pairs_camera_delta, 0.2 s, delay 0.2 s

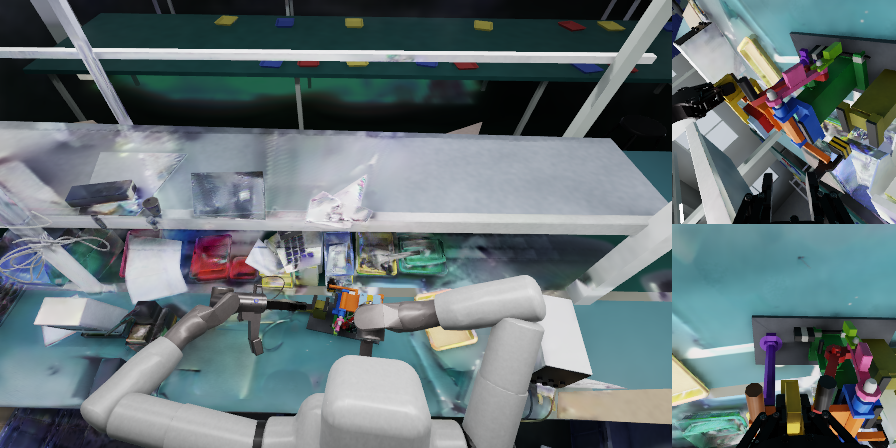R 96 333 1006, 5 36 93, -98 -14 11, 12. L -98 263 1011, 86 17 49, -50 7 86, 31. Camera 1192, 1 -63 -77

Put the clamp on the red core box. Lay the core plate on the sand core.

R: position x=+4 y=-19 z=+13 rotation rx=+0.1 ry=+0.0 rz=+0.3 grip=-12 | L: position x=+0 y=+0 z=+0 grip=-1
